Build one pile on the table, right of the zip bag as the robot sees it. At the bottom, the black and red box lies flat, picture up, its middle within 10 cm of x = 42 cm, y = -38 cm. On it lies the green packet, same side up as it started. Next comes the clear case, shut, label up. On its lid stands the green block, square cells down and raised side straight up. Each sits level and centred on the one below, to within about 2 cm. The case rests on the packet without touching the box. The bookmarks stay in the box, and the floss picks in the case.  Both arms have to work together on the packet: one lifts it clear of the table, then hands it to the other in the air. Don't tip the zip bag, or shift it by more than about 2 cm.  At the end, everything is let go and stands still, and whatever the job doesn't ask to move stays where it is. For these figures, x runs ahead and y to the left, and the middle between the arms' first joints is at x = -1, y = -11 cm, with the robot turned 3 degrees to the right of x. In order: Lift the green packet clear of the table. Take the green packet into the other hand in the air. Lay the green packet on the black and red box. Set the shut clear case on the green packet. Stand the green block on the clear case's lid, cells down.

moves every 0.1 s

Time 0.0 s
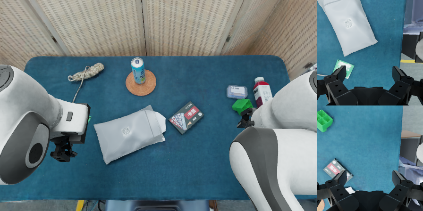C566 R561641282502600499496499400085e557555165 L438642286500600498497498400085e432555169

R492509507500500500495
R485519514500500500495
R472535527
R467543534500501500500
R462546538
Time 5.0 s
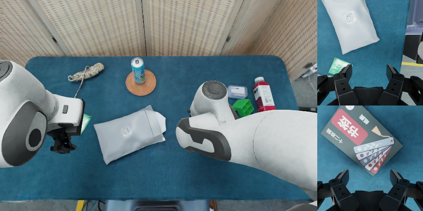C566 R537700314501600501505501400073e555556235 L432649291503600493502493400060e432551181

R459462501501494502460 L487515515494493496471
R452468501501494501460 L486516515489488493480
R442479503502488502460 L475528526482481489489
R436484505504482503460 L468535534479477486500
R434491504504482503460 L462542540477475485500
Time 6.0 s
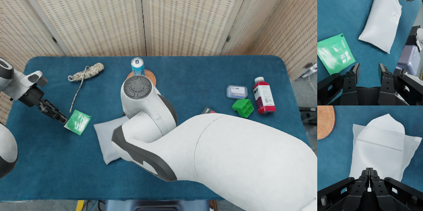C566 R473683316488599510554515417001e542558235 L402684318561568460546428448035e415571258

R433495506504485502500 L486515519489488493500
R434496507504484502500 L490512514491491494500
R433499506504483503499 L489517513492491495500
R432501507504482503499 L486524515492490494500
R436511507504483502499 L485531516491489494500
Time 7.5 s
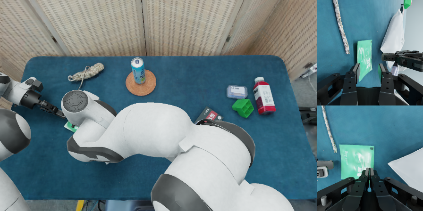C566 R416702318471595512588531463001e519587257 L393702328582546466543411482035e397603273

hold
hold
hold
hold
hold
R497507501
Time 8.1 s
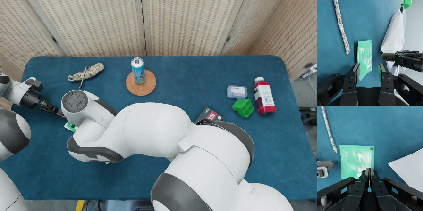C566 R415703318472595512588531463001e519588258 L393702329582546466543411482035e397603273

R494514502500501500499
R493516503
R494513504
R498508503
R500508502
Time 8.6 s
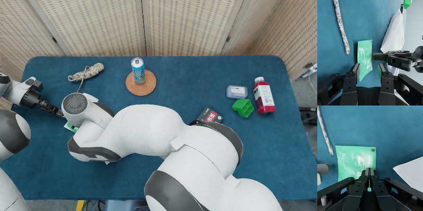C566 R413709319472595512587531462001e516593259 L393702329582546466543411482035e397603273

R500509500
R500513500
R502515499
R505516498
R508515496
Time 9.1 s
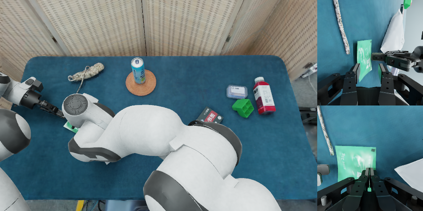C566 R412709320471595513587532462001e516593259 L393702328582546466543411482035e397603273

R511515495
R513514494
R515514493
R515515493498501497499
R513515494498501497499
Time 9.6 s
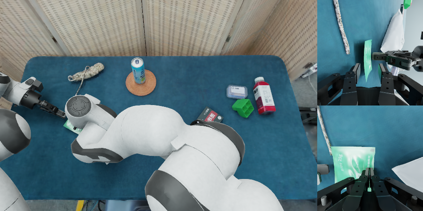C566 R414709319469594514586534462001e517592259 L393702328582546466543411482035e397603273

R511515494499500497499
R511515494499500497499
R511515494498500497499
R511515494498500497499
R511515495498500497499
R511515495498500497499
R511515495498500497499
R512515494498500497499
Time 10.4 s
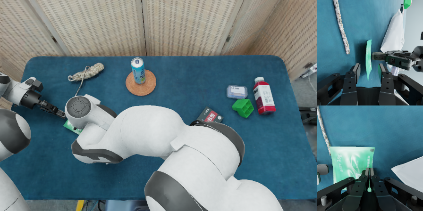C566 R414709319470594514586534462001e517592258 L393702328582546466543411482035e397603273

R514515493498500497499
R514515493498500497499
R513515493498500497499
R512515494498500497499
R512515494498500497499
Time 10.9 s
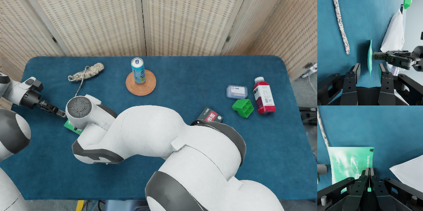C566 R414709319470594514586533462001e517592258 L393702328582546466543411482035e397603273

R512515494498500497499
R512515494498500497499
R511515494498500497499
R511515494498500497499
R511515494498500497499 L507504498
R511515494498500497499 L515507496
R511515494498500497499 L521511493
R511515494498499497499 L520510492
R511515494498499497499 L513506494500501501465
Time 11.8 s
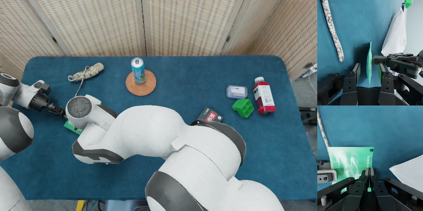C566 R414709319470594514586533462001e517592258 L400706326582546466542411482034e400600273

R511515494498500497499 L507504496500501500465
R511515494498500497499 L502502499501500500468
R511515494498500497499 L500502498501500501477
R511515494498500497499 L501500498500500500486
R510515495498500498499 L501501498500501501491
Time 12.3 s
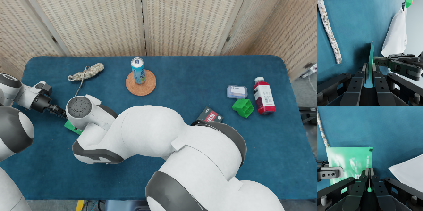C566 R415709319470594514586533462001e517591258 L401706326582546466542411482009e401599273

R510515495 L501502498500500501491
R510515495 L501502498500500501492
R510515495498500497499 L501502499
R510515495498500497499 L500502499
R510515495498500497499 L500502499
R510515495498500497499 L500502499
R510515495498500497499 L500502499
R510515495498500497499 L500502499
R509515495498500497499 L500502499
R509515495498499497499 L500502499
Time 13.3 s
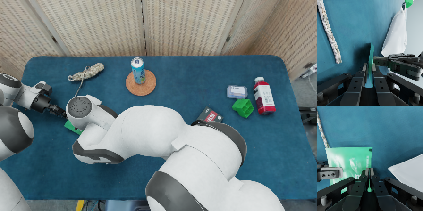C566 R415709319470594514586533462001e518590258 L401706326582546466543411482008e401599273

R511502495 L500502499
R512488494 L500502499
R516465494497502498539 L501488499
R512443498496504499539 L501475499
R519444498493505497536 L506461498503500499492
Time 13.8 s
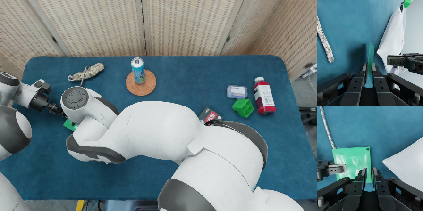C566 R420694318474596511586528457017e523582255 L402700326582547466543412481008e402594271

R522457498492506497528 L511456497505500497492
R523475499493506498519 L519461494506499497492
R521482498494504498510 L523464494507499497492
R526482497490508497500 L530471493510498496492
R534480499485513495500 L535476492512498495492
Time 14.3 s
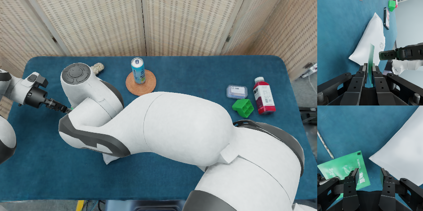C566 R433681318481598499580515442040e531573251 L413682323585546473538412470008e408577262

R550475501480518493500 L539486490513497494492
R556473501477520492500 L541489491514498494492
R562473501477520492500 L541491491514498495492
R561473502477520493500 L541491491513497495492
R554476500479519493500 L541491491513497495492
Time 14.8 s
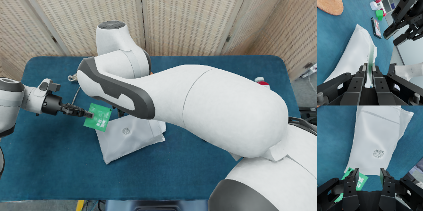C566 R463668320489593466552476418040e540570252 L435677319590542487531419451008e416565251

R549478500480517494500 L541492491513498495492
R534483500485514495500 L540492492513498495492
R525487500487511496500 L541491492513497494492
R517491500491508497500 L540491491513497494492
R514491500493505499500 L540491491513497494492
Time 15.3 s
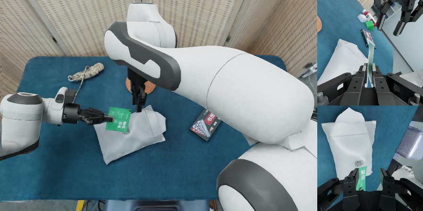C566 R480661320488584447531452418040e545571255 L456673314594535499525429434008e422558242

R518489501494505499500 L541490493515498494492
R523485500493507498500 L541490493516497494492
R518487501494506499500 L537489493512497495492
R511491500496504500500 L533488493508498497492
R501497498 L522489497506499498492
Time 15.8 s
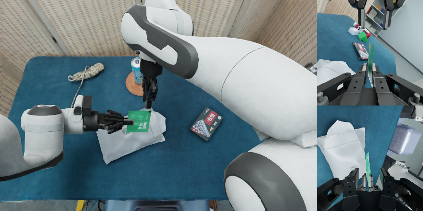C566 R489656321485579441522444420040e548572256 L475668309596527507522442421008e427554236

R498499499 L513492500505499498492
R499500499 L504496501503499498492
L501497502
L500497502
L500497502
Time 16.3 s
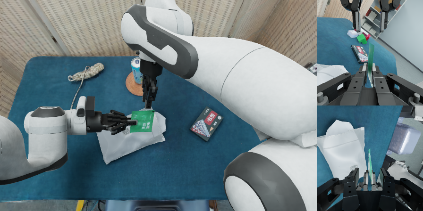C566 R488656321485579441522444420040e548572256 L477668309596526509522444420008e428553235

L500497502
L500497502
L500497502
hold
hold
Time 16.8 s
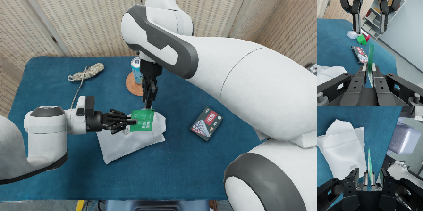C566 R488656320485579441522444420040e548571255 L477667310596525509522445420008e428553235

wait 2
R498507495
R496515489
R495520485
R496519486
R498512491500500500460
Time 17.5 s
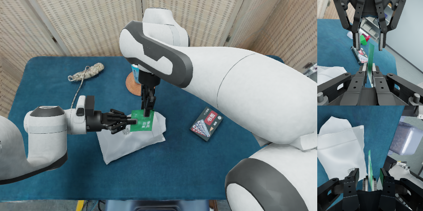C566 R487663315485579440522444420039e548570254 L477667310596525509522445420008e428553234

R499507494500500500460
R499502498500500500462
R499500499500500500472
R499500499500500500481
R500501500500500500490
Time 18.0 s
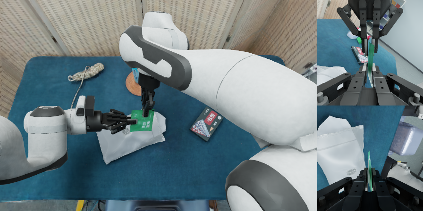C566 R487664314485579440522444420008e548569253 L477667310596525509522445420008e428553234

R500500500500500500492
R500500500500500500493
R500500500500500500493
hold
L500500500500500500532
L499500500500500500532
L488497499500500500531
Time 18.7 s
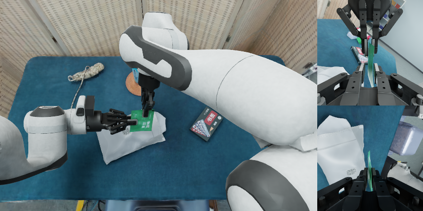C566 R487664314485579440522444420008e548569253 L476667310596525509522445420022e428553234

L476495498500500500522
R512505501499501499493 L463490496500500500514
R524509502498502499493 L460488495499500500506
R546514503494507498493 L454484495
R557515504490511497493 L449481495
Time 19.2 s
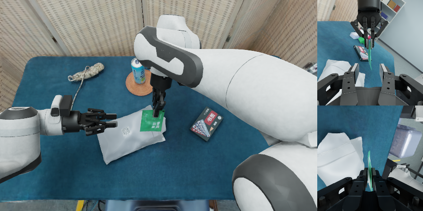C566 R500668315483576437514439422008e552570255 L457660308596525510523445420040e424552230

R563515505488513497493 L444479495
R561515506488512497493 L445479494
R560513506488512497493 L451481494
R561512506488513497493 L455483495
R562514506488514497493 L465488496
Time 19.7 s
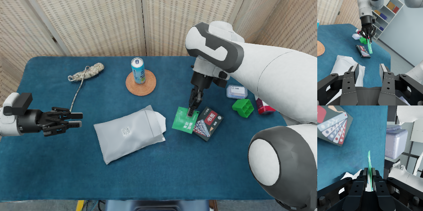C566 R533677318471563428492423436008e563578262 L431650305596525510523445420040e419552226

R561515506487514497493 L471491498
R551520506488511497493 L482495498
R543524507490510497493 L488497499
R528525505493507497493 L495500499
R519523503494506498493 L498501500
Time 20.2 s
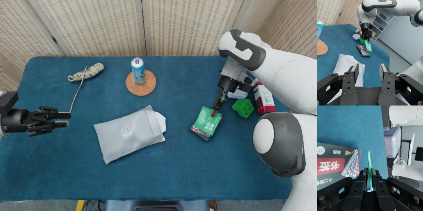C566 R556689320460552424477414454008e573592269 L424647305596525510522445420040e417552227

R509515502496504499493
R505510502497502500493
R503502502
R501499502
hold
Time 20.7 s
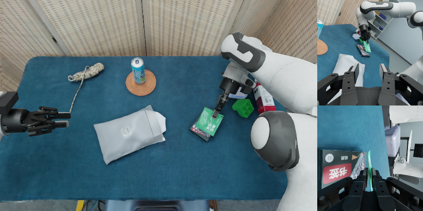C566 R559692320458550424475413457008e575597272 L424648305596525509522444420040e416552227

hold
hold
hold
hold
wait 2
R500508500
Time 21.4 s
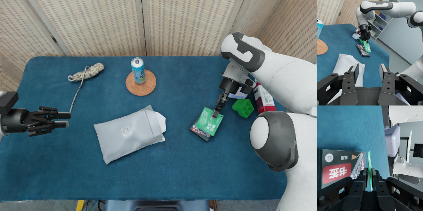C566 R558692320458549424475413457008e575597272 L424648305596525509522444420040e416552227

R500517500
R500519500
R500514500
R501503501501500500535
R501500501501500500535
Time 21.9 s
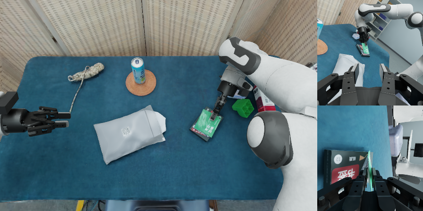C566 R558698320458549424475413458013e575600273 L424648305596525509522444420040e416552227

R501501499501500500533
R500501499501500500524
R500500499500500500515
R500499500500500500506
hold
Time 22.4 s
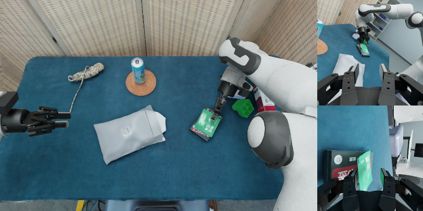C566 R558698320458550424475413457042e575601273 L424648305596525509522444420040e416552227

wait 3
R505500509
R511499518
R514496523
R514494522
R510482518501499499538
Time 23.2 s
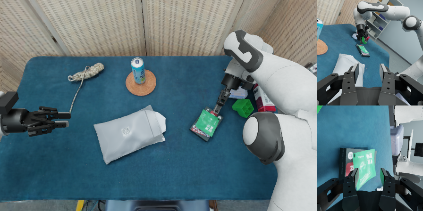C566 R563696329457550425475413457043e576609276 L424648305596525509522444420040e416552227

R509471514502498499538
R510474512505497497536
R512484512507497496527
R511498510510496496518
R511501509512496496509
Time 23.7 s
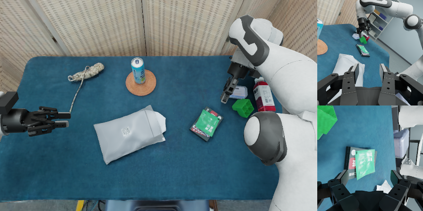C566 R569688336464561430473421445080e575604274 L424648305596525509522444420040e416552227

R517506516521493492500
R524509523528491489500
R528512526531490487500
R528513524530490488500
R525514522527491490500
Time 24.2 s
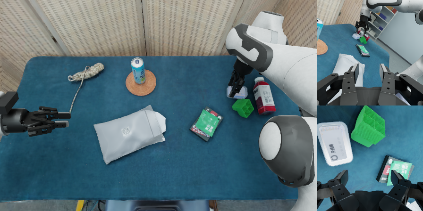C566 R581692351487593466474464410080e572583264 L424648305596525509522444420040e416552227

R520510517523493491500
R513506512517494493500
R510504508513495495500
R509504509510497496500
R513503512510497496500
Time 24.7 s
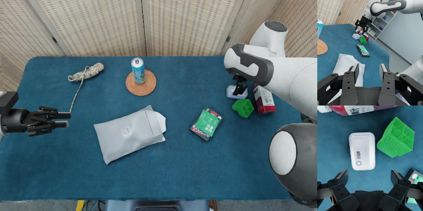C566 R588694358498600493480492402080e571575258 L424648305596525509522444420040e416552227

R510502509508497497500
R506502505506498498500
R503500501502499498500
hold
hold
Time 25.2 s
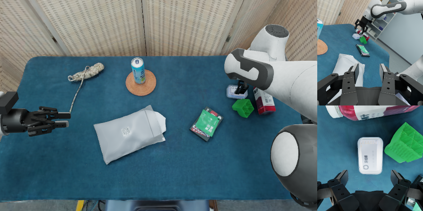C566 R590695360501600499482500402080e571574258 L424648305596525509522444420040e416552227

hold
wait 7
R499510499500499500492
R499520498500499500492
R499528499501499500494
R500528500
